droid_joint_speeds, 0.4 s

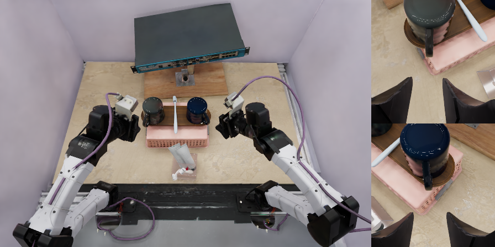R joints 27 55 47 -23 -13 -6, 260 -135 206, 64 57 -52, 65 -76 -3, 42. L joints -18 46 51 -39 7 4, 240 203 222, 72 -38 -58, -45 -89 2, 41. Camera -160 17 970, 48 -1 -88, 0 -100 1

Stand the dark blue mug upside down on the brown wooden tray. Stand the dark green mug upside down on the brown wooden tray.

[-0.02, -0.04, 0.08, -0.13, -0.02, 0.00, 0.52, 0.04, -0.03, 0.10, -0.12, 0.04, 0.02, 0.52]
